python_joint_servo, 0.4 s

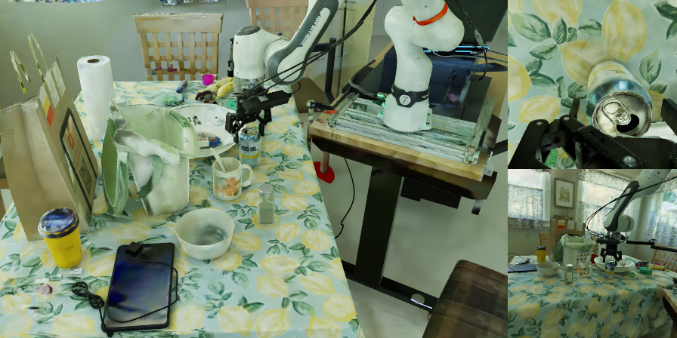R joints -20 26 -21 -122 16 145 68, 433 -378 94, 0 1 -100, 87 -50 -1, 87. Camera 1551 262 830, -73 -41 -55, -49 87 1
arm.servo_j([-0.346, 0.458, -0.367, -2.121, 0.274, 2.536, 1.182])
arm.gripper.move(0.087)

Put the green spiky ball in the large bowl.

arm.servo_j([-0.333, 0.412, -0.383, -2.134, 0.239, 2.512, 1.196])
